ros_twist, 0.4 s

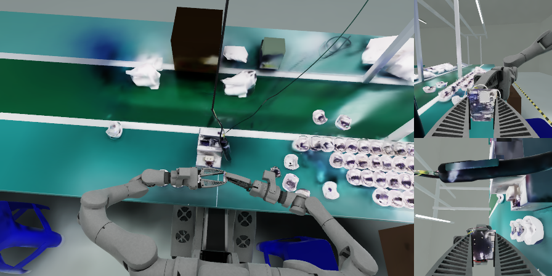R 408 -39 176, 30 95 0, 1 0 -100, 35. L 401 -9 180, 9 -100 -2, -100 -9 -1, 41. Camera 35 57 1306, 45 2 -89, 7 -100 2

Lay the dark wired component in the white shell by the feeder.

right_twist: {linear: {x: -0.001, y: 0.000, z: -0.002}, angular: {x: 0.00, y: 0.00, z: 0.00}}
right_gripper: {position: 0.049}
left_twist: {linear: {x: -0.002, y: -0.002, z: 0.003}, angular: {x: -0.01, y: 0.00, z: -0.01}}
left_gripper: {position: 0.033}
